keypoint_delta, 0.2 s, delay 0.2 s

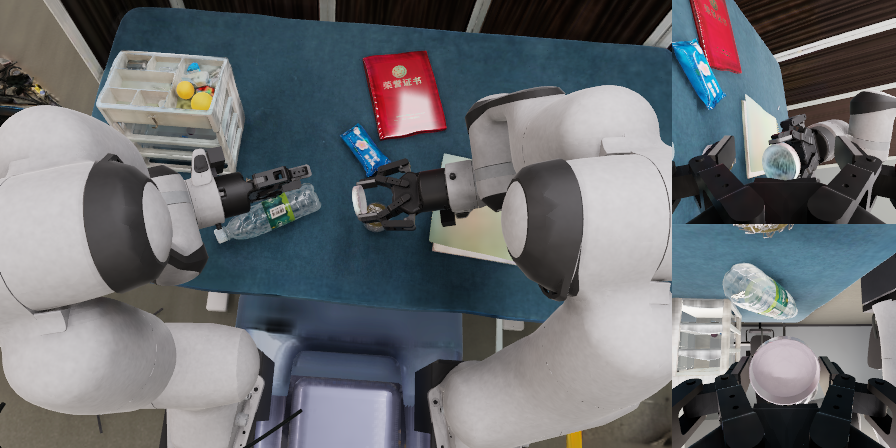R 56 930 382, -95 31 -3, 3 -2 -100, 56. L -62 891 412, 92 18 34, 25 -95 -18, 85. Camera 1077, 0 94 34, 100 0 0

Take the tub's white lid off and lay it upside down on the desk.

R484500475532564438535562518 L467488496509560476472528502
